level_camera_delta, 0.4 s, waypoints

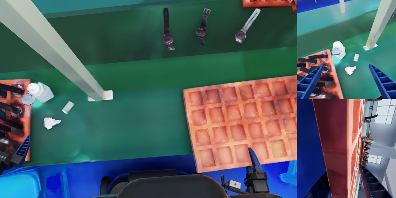R 385 998 -29, -6 36 93, -4 -93 36, 49. L -426 801 37, 24 56 79, 95 2 -30, 102. Camera 1040, 0 98 18, 100 0 0

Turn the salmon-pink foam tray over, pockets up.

R500513499500500500501
